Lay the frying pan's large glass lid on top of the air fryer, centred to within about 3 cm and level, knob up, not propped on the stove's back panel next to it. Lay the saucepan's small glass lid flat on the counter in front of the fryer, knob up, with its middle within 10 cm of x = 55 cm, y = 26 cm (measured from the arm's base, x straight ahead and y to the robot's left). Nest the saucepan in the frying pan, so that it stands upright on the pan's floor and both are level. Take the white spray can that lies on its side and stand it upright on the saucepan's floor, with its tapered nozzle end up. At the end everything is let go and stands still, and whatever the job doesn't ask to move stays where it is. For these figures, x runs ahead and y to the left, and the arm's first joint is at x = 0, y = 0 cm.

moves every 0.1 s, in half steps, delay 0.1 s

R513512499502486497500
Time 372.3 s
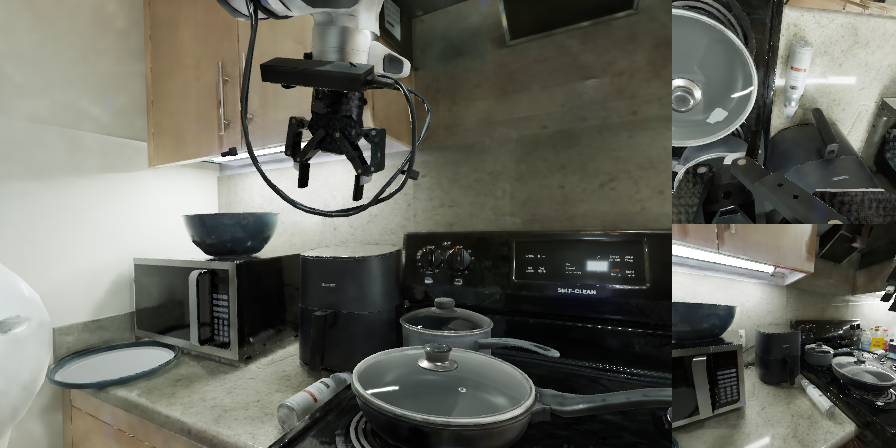C500 R496491388487594533412474540087e428434274

R525522498502470494500
R538532496503458492500
R545538496504452491500
R549538498507450490500
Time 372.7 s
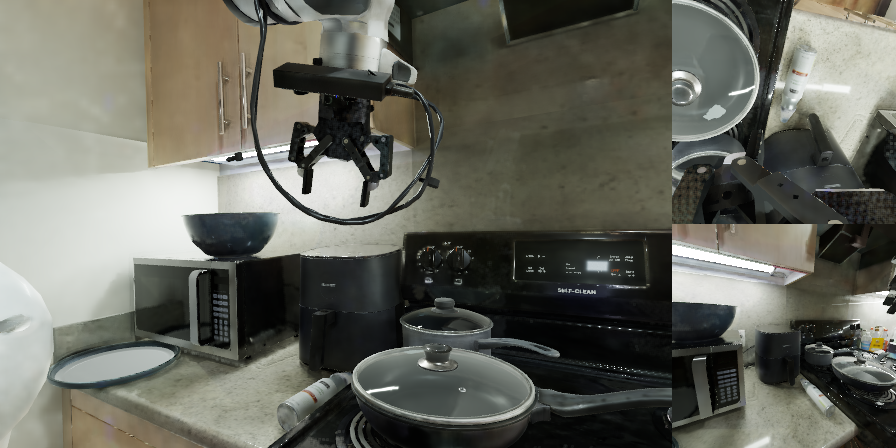C500 R500495386484594531407475526087e431434275

R551534502508448488500
R553530506508448488500
R553528506509446487500
R555528507510446488500
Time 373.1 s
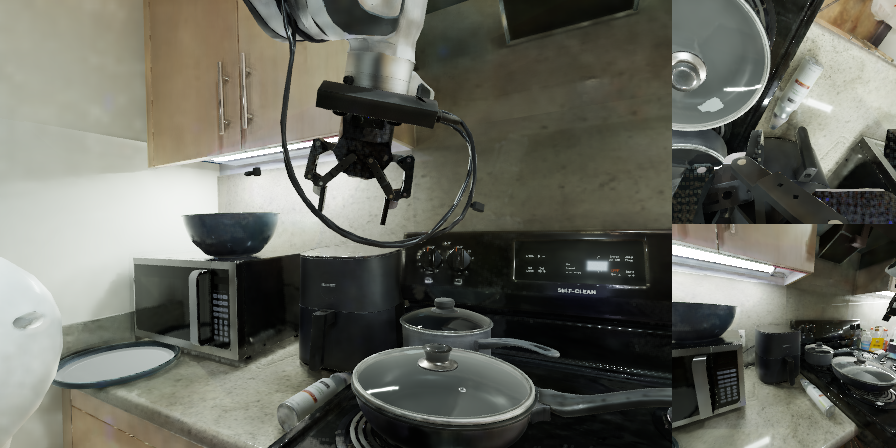C500 R505502385480593530402479500087e436433279

R555528507509446489500
R555528507511448490500
R554528509513448492500
R556532510516452494500
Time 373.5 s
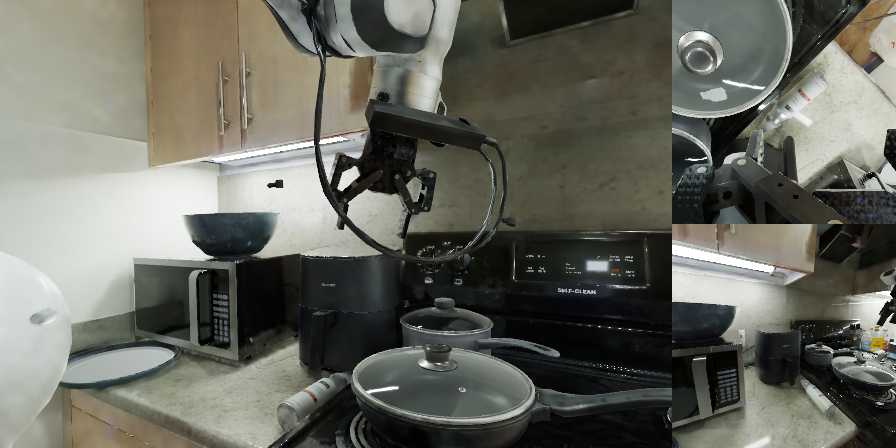C500 R512507384477593528404483477087e440432283

R558534509519454496500
R566540509524460499500
R571544508528466501500
R578550508531472504500
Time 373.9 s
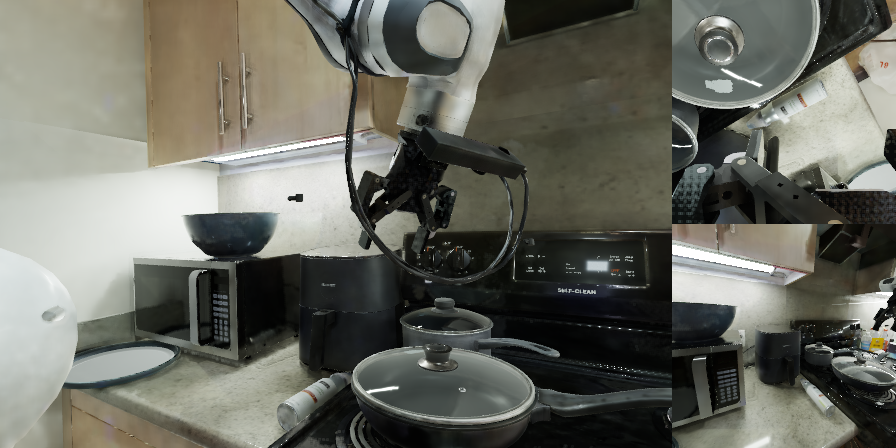C500 R519513383472591531411487456087e445432289

R583552509534478506500
R567538510527484503500
R568540509527488506500
R563536510527490506500
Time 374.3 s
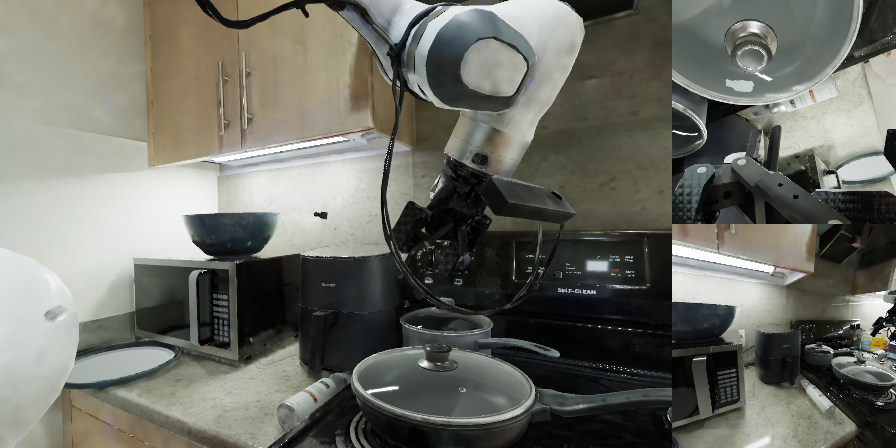C500 R529522383465583543416492446087e451433300

R565536507529490507500
R551526502519492503500
R549522501517494504500
R543516504517494504500
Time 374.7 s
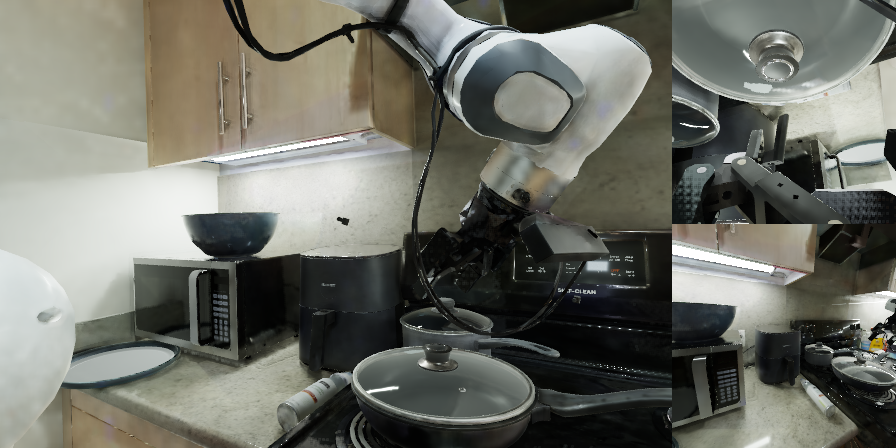C500 R536528383461576551417495444087e457435309

R540512505517494504500
R538512501515494503500
R535510501513494502500
R531508501512494503500
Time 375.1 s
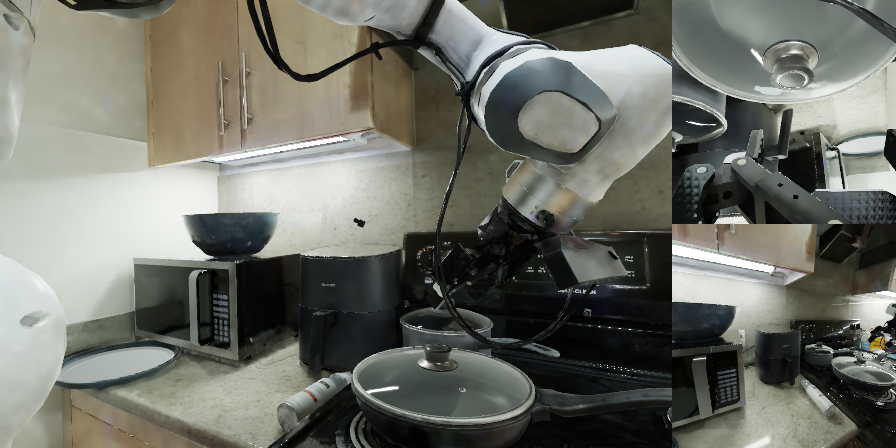C500 R539531383458572555418497443087e460437315

R528506501512496503500
R528506501511496502500
R527504503512496500500
R522500503510496499500
